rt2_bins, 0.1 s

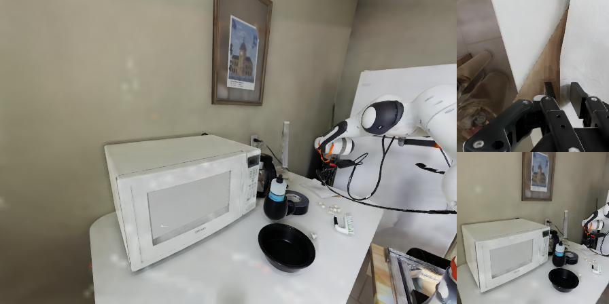R 677 340 29, 0 1 -100, -90 43 0, 25. Camera -464 259 495, 76 58 -29, 61 -79 4

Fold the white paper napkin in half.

0 125 129 146 128 127 128 140
